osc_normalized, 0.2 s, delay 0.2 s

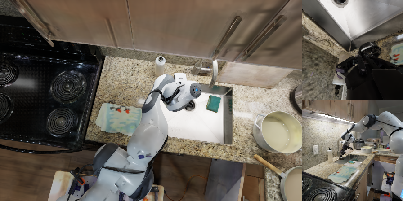R 701 -297 90, 31 35 -88, -81 58 -5, 6. Camera 294 -253 1131, 30 3 -95, 12 -99 0

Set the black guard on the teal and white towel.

[-0.156, 0.255, 0.001, -0.003, -0.004, 0.042, 1.00]
